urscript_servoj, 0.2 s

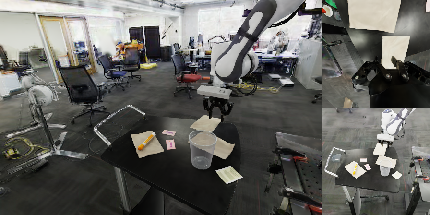R joints -19 17 -5 -137 2 155 75, 453 -209 47, -1 0 -100, 98 -22 -1, 50. Camera 370 540 443, 41 -81 -42, -90 -43 -5
servoj([-0.3307, 0.3012, -0.0954, -2.3948, 0.0421, 2.7007, 1.3082])
rq_move(103)

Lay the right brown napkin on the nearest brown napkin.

servoj([-0.3287, 0.3151, -0.0961, -2.3859, 0.0388, 2.7041, 1.3134])
